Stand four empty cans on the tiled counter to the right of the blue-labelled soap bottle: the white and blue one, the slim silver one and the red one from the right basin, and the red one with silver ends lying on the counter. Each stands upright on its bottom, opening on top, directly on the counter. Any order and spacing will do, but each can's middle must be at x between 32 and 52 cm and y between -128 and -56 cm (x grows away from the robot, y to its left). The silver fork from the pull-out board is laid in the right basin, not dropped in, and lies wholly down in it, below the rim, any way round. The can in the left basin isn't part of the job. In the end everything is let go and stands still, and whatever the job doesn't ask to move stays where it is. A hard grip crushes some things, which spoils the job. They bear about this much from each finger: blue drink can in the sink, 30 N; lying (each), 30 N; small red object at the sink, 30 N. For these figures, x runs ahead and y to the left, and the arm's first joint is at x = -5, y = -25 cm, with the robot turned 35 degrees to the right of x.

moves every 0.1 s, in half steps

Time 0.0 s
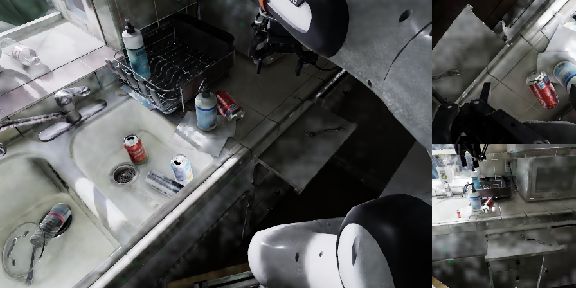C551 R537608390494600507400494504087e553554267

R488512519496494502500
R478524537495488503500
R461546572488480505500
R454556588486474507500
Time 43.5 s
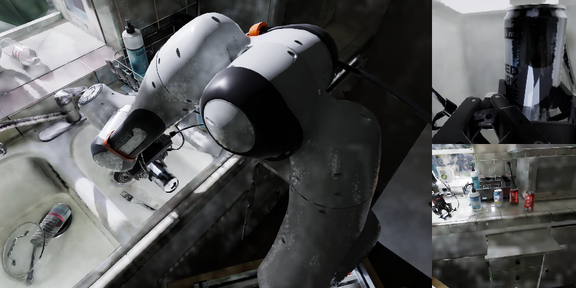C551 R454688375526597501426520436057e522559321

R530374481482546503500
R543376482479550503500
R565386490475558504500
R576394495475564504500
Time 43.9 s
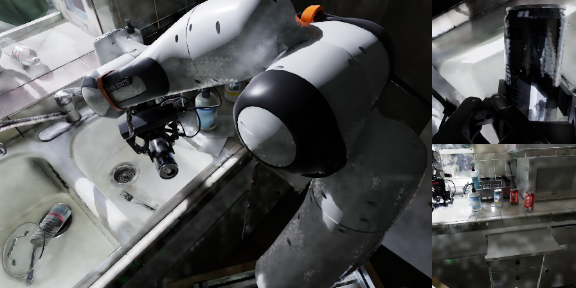C551 R465663372519595476406511469057e532553312

R591410506472568507500
R597418511471568512500
R598432522471568515500
R595440528473568516500
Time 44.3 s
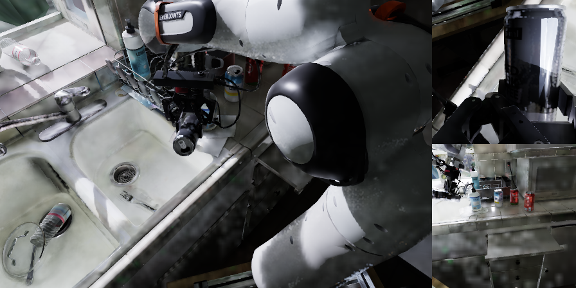C551 R483648375496589455401502513057e541551307

R587454537470566519500
R585462543470564522500
R576474556468562525500
R569482564468562528500
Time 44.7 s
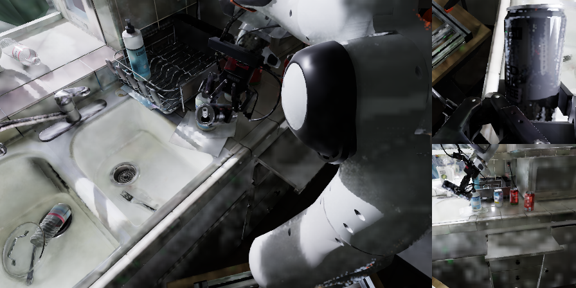C551 R501639384458574447419497559057e547551309

R563496577469560532500
R560502580472558534500
R555506583474558538500
R554508587477558541500
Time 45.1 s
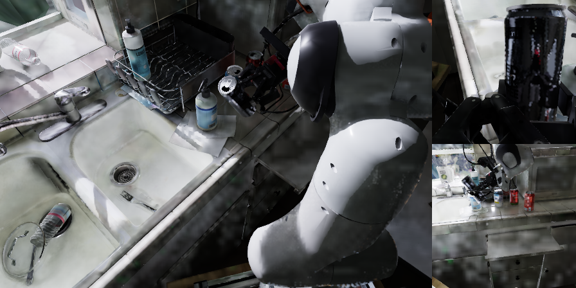C551 R516640404417544465460497592057e553556324

R554514590483558544500
R552518589487556545500
R549526586494556546500
R549530586499556547500
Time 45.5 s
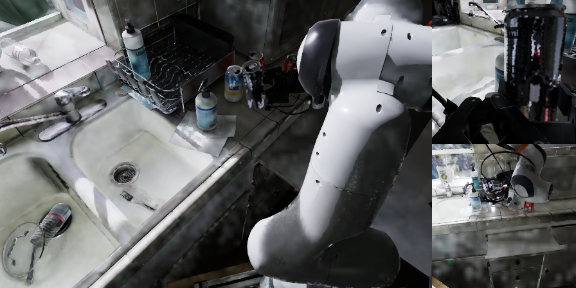C551 R527644423401511503503499600057e559563336

R537542564501544535500
R523552547502530525500
R506550524501512511500
R503548508
